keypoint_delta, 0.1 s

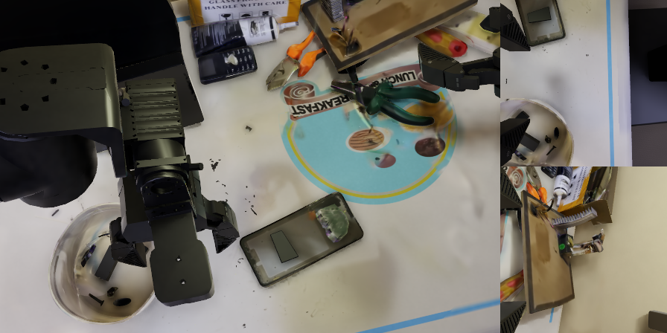R 264 637 413, -38 60 70, 88 0 48, 108. L -84 666 124, 1 99 -13, -98 -1 -19, 84. Camera 783, 0 94 33, 100 0 0

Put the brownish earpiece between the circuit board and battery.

L466496499494499499505499487
